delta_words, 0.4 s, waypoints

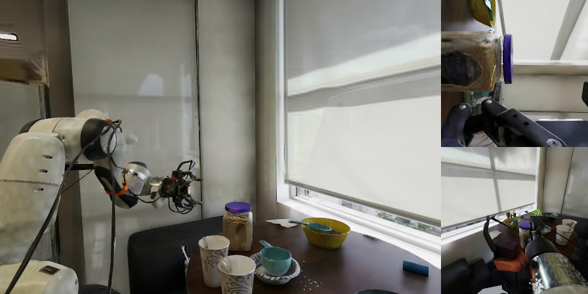R -69 231 948, 95 5 -32, 5 -100 -2, 88. Camera 424, 0 6 100, 100 1 0

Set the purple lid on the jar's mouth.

done
